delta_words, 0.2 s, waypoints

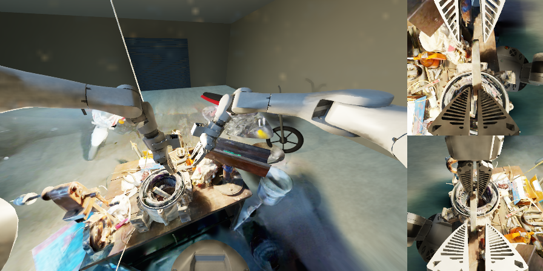R -58 452 427, -50 85 -14, -25 1 97, 39. L -172 490 394, 16 99 3, 25 -1 -97, 15. Base. Camera 760, -1 56 83, 100 1 0

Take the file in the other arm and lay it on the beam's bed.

R left 7 down 20 near 4 tipnear 1 tipleft 1 open 1 L right 0 tipaway 0 close 15 B500500500
